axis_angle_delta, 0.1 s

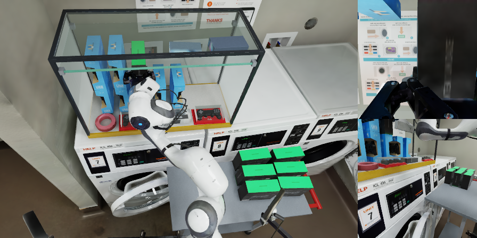R 797 83 313, 99 7 -14, -7 100 0, 61. Camera 4 -12 1028, 58 -8 -81, -5 -100 7

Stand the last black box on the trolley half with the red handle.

position: -0.2 0.1 0.1; rotation: 0.04 0.72 -0.69 0.1; gripper: 2.0
